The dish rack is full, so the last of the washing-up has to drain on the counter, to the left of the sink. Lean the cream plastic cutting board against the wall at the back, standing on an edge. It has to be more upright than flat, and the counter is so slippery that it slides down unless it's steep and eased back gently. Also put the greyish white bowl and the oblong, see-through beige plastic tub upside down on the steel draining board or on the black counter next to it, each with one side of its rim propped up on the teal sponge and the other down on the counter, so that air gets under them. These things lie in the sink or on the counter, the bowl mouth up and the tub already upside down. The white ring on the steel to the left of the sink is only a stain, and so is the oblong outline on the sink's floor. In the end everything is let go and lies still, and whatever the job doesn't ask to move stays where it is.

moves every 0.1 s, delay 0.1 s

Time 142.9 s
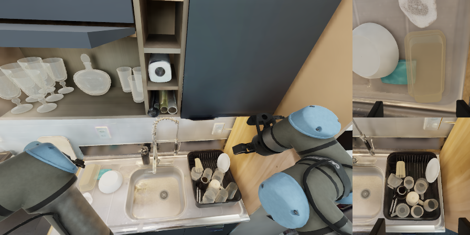C539 R574619339499590544599496510087 L347716375517596524402519496087

hold
hold
hold
hold
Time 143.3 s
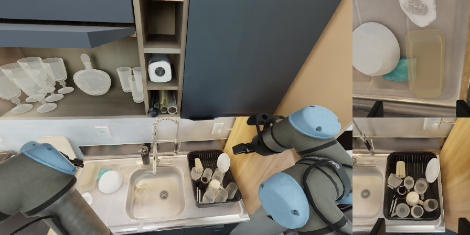C539 R574619339499590544599496510087 L347714375517595525402518496087

hold
hold
hold
hold
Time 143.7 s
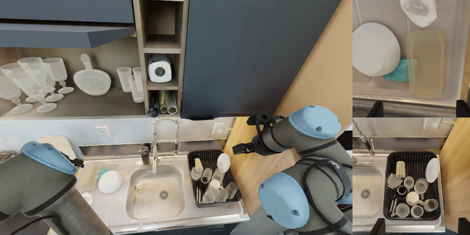C539 R574619339499590544599496510087 L347714375517595525402518496087

hold
hold
hold
hold
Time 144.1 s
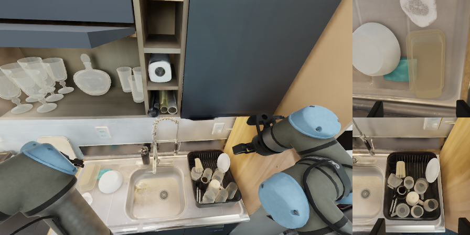C539 R574619339499590544599496510087 L347714375517595525402518496087

hold
hold
hold
hold
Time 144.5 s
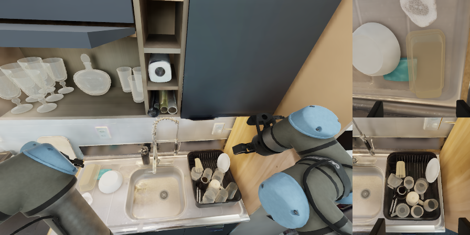C539 R574619339499590544599496510087 L347714375517595525402518496087

done
